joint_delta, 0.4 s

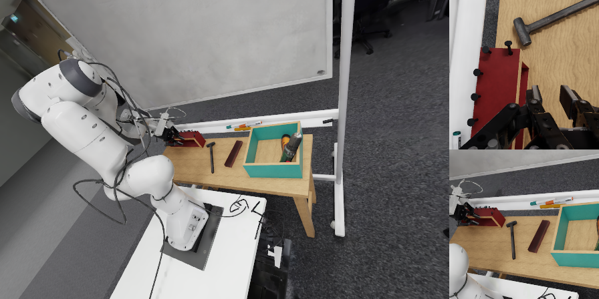R joints 26 6 15 -143 -40 134 -19, 375 215 84, 19 -41 -89, -98 -6 -18, 29. Camera -149 -564 700, 51 51 -69, 30 -86 -41

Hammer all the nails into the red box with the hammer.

R412414424383684630557512
